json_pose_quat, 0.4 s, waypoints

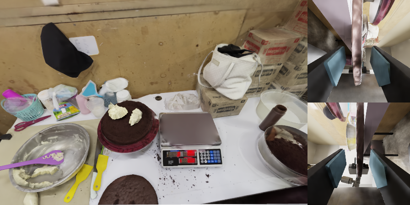R 143 -7 10, 50 86 -1, 0 -1 -100, 40. L 134 221 6, 71 -70 -1, 1 -1 100, 40. Base. Camera 73 3 792, 72 0 -70, 0 -100 -1
{"right": {"position": [0.143, -0.007, 0.010], "rotation": [0.681, -0.685, 0.184, -0.184], "gripper": 0.040}, "left": {"position": [0.134, 0.221, 0.006], "rotation": [0.649, 0.656, 0.275, 0.270], "gripper": 0.040}, "base": [0.000, 0.000, 0.000]}

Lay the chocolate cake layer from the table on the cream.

{"right": {"position": [0.151, -0.001, 0.011], "rotation": [0.680, -0.682, 0.190, -0.187]}, "left": {"position": [0.138, 0.217, 0.007], "rotation": [0.650, 0.655, 0.275, 0.271]}}
